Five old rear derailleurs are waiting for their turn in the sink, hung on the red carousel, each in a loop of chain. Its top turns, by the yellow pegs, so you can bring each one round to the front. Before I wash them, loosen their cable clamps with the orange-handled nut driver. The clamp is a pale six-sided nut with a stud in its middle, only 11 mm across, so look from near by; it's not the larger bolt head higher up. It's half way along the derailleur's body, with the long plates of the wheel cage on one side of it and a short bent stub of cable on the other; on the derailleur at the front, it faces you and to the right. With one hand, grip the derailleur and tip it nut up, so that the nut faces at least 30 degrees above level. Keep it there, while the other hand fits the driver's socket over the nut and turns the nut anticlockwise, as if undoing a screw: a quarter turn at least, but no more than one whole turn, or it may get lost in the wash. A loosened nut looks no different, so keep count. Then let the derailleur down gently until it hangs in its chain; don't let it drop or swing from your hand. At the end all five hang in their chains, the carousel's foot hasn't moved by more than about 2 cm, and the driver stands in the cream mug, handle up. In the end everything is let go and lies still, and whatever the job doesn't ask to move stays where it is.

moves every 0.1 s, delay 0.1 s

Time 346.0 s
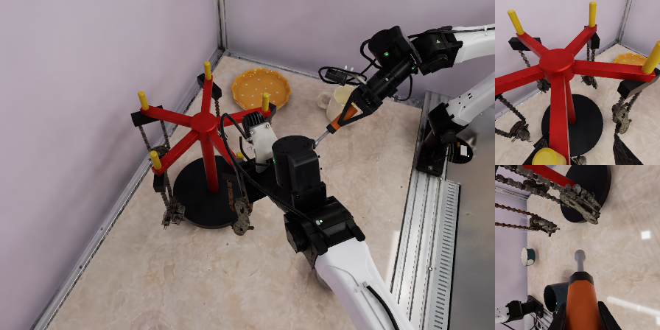C557 R556669389434565463533569564024 L501644348454547575586501551055

L519486525506484500500
L515489527505482500500
L514496527503482500500
L511499522502484499500
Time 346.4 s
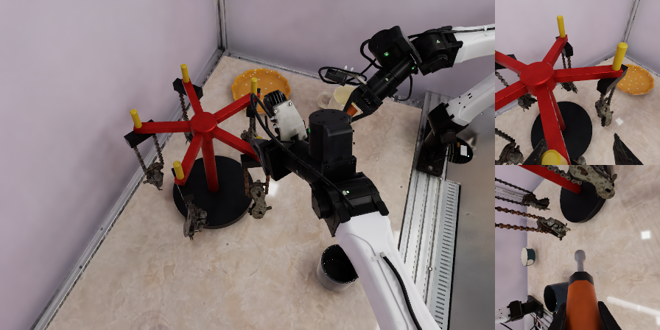C557 R556669389434565463533569564024 L508640357445543572580501560055

L509499518502486499500
L508500512502490499500
L507500508502493499500
L514495492502495499500
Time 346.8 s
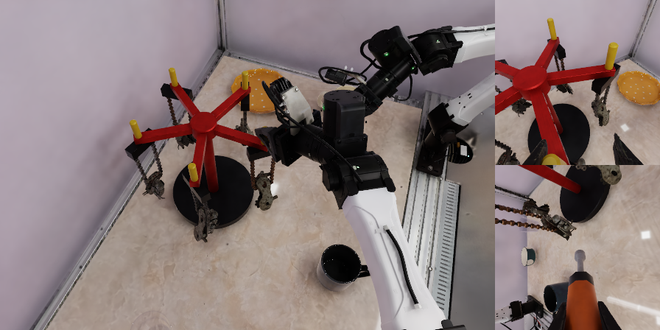C557 R556669389434565463533569564024 L510640363438543566573501569055

L522490479502496499500
L523489476501497499500
L528489466501500499500
L527489460502501498500
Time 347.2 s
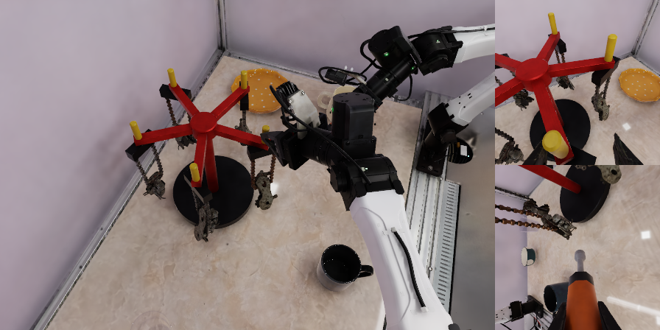C557 R556669389434565463533569564024 L514640360437544564571502570055

L522494462
L513500462503501498500
L508510464503502497500
L508523461501503497500
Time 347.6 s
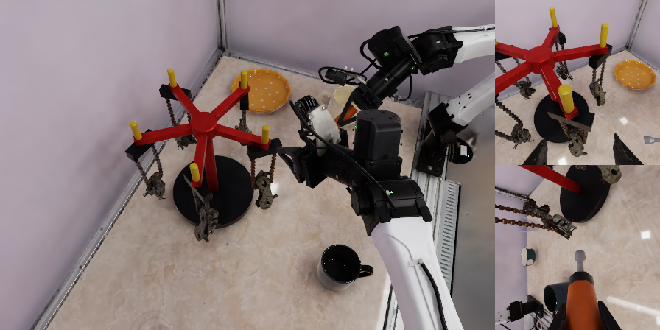C557 R556669389434565463533569564024 L521640349440546565574502567055

L506513473502502498500
L502513481505504499500
L499518486507506500500
L497533484506508500500
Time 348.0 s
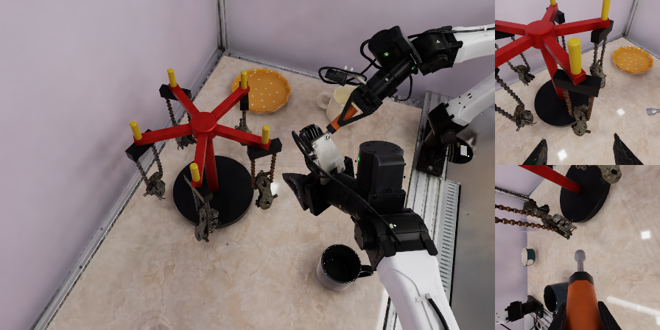C557 R556669389434565463533569564024 L524648341445549568578501563055

L493535489507509502500
L492529498511510504500
L491527505513511505500
L493517507512509505500
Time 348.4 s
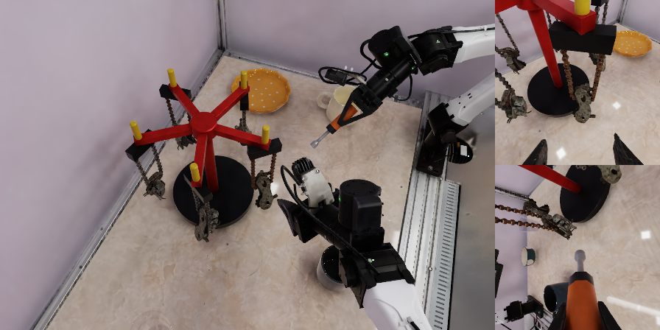C557 R556669389434565463533569564024 L522662336451550571582500557055

L493515508512509505500
L493516510513509505500
L492529509511509504500
L492531507508507504500
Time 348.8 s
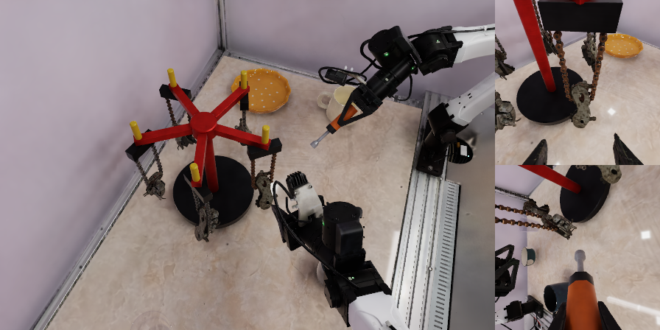C557 R556669389434565463533569564024 L519673336457543579588498548055

L495524508507505503500
L497514509508503503500
L497511508507502503500
L495513505505501502500
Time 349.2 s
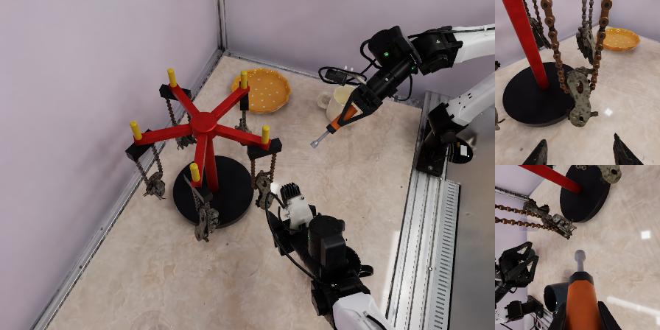C557 R556669389434565463533569564024 L518683339461540583590498543055

L495514502504500502500
L495511501503499502500
L496510500503499502500
L496510500502499501500
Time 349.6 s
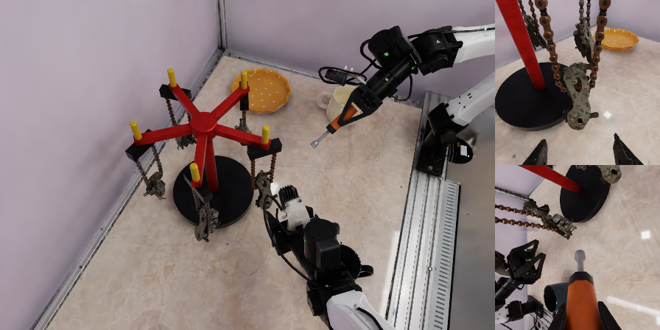C557 R556669389434565463533569564024 L518687340462538585591498541055

L496510499
L496511499
L496510498
L496508497
